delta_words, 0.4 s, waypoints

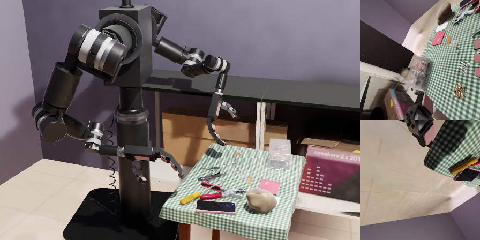R -135 869 1580, 55 79 28, 61 -15 -78, 117, tips -38 84 166, 69 210 227, 65 238 202, 64 257 170. L 294 752 2031, 41 83 37, 3 -42 91, 117, tips -34 -91 164, 54 -218 212, 50 -245 187, 46 -262 153. Base. Camera 945, 0 34 94, 100 0 0

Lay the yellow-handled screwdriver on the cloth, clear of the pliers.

R right 0 tipaway 0t501500501i500500500m500500500r501500500 L right 0t500500500i500500500m500500500r501500500 B519501507
